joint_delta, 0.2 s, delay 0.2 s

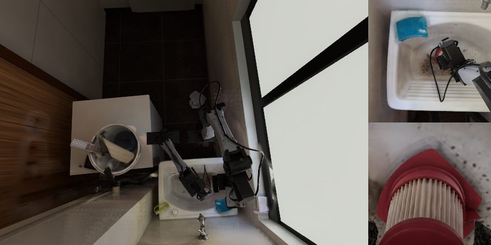R joints 33 168 81 16 1 6, 369 96 -162, 30 15 -94, 45 -89 0, 74. L joints 12 77 98 -84 6 11, 275 181 436, 47 1 -88, 1 -100 -1, 94. Camera 133 -2 1228, -20 1 -98, 5 100 0

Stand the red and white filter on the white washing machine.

R499473478490499499482
